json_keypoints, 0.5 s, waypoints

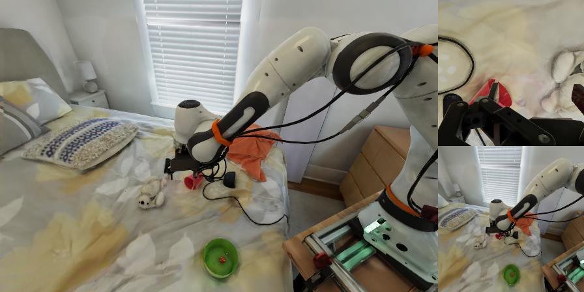R 485 554 136, 13 11 -99, 17 98 13, 89. Camera -63 657 667, 75 -36 -56, -42 -91 3
{"arm": {"points": [470.1, 540.7, 253.9, 475.9, 500.7, 128.4, 494.4, 607.3, 142.8]}}

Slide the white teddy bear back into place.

{"arm": {"points": [468.8, 538.6, 253.3, 474.5, 498.3, 127.9, 493.5, 604.8, 142.0]}}
